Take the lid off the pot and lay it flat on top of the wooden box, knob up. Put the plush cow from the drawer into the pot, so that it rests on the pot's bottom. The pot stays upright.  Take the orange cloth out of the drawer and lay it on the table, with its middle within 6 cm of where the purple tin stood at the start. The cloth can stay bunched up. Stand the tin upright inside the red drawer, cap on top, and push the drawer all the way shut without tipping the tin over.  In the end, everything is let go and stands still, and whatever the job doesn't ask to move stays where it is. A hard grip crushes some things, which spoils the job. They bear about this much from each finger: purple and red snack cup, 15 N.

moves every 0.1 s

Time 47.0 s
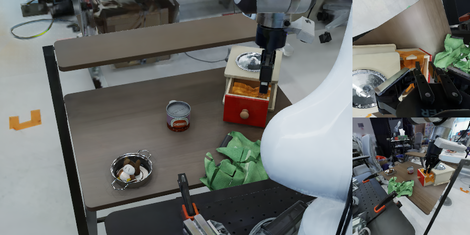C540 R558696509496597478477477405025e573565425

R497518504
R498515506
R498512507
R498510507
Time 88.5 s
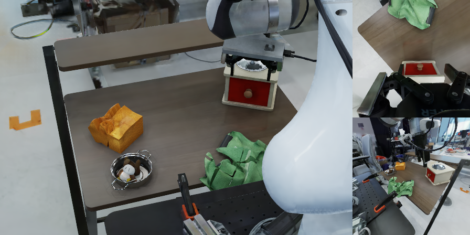C540 R548686508504599512403501525088e551547411

R496495493
R498496493
R499498494
R500500495
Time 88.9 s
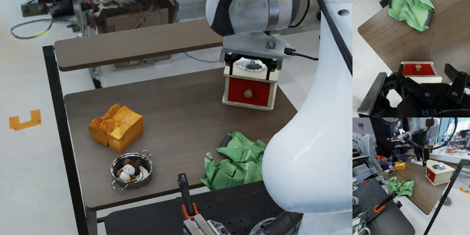C540 R547685506502599511403500523088e552546410

R500501497
hold
hold
R500501502
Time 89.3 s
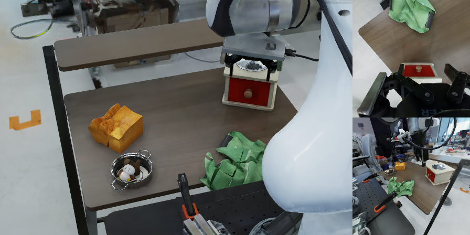C540 R547685505502599511403500523088e552545410

R500500502
R500500502
R500500502
R500500502
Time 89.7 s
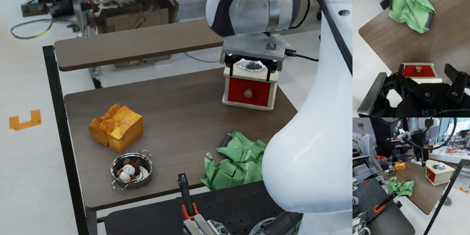C540 R547685505502599511403500523088e552545410

R500500502
R500500502
R500500502
R500500502
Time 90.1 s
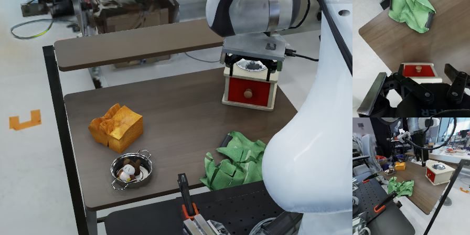C540 R547685505502599511403500523088e552545410

R500500502
R500500502
R500500502
hold
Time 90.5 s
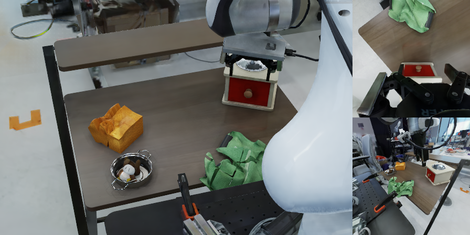C540 R547685505502599511403500523088e552545410

hold
hold
hold
hold
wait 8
done
